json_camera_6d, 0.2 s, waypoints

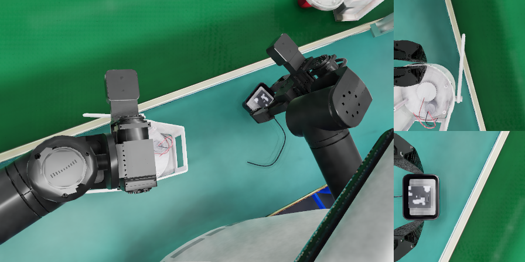R 161 -73 927, -41 9 91, 61 -72 34, 83. L -166 49 716, -33 5 94, 94 -8 33, 4. Camera 849, 32 -18 -93
{"right": {"position": [0.161, -0.073, 0.927], "rotation": [-0.682, -0.690, -0.241, 0.605, -0.718, 0.343], "gripper": 0.083}, "left": {"position": [-0.166, 0.049, 0.716], "rotation": [-0.088, -0.996, 0.019, 0.939, -0.076, 0.335], "gripper": 0.004}}

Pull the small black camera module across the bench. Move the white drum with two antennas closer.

{"right": {"position": [0.131, -0.075, 0.921], "rotation": [-0.587, -0.784, -0.204, 0.699, -0.618, 0.360], "gripper": 0.070}, "left": {"position": [-0.159, 0.074, 0.722], "rotation": [-0.193, -0.981, -0.021, 0.918, -0.188, 0.349], "gripper": 0.000}}
